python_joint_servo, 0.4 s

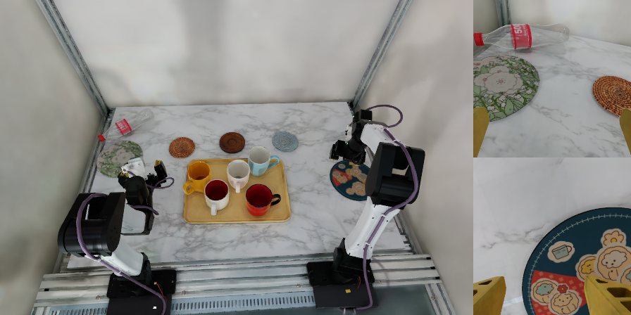R joints -14 110 79 -46 -1 3, 392 -409 53, 22 -5 -97, -32 -95 -2, 57. L joints 0 90 12 66 -13 -7, 363 333 103, 96 20 -21, 22 -97 10, 93. Camera -166 36 897, 57 -4 -82, -5 -100 1
right.servo_j([-0.249, 1.915, 1.382, -0.804, -0.014, 0.057])
right.gripper.move(0.057)
left.servo_j([-0.001, 1.569, 0.203, 1.159, -0.221, -0.130])
left.gripper.move(0.093)

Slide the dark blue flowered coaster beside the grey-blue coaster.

right.servo_j([-0.346, 1.884, 1.290, -0.714, 0.000, -0.003])
right.gripper.move(0.058)
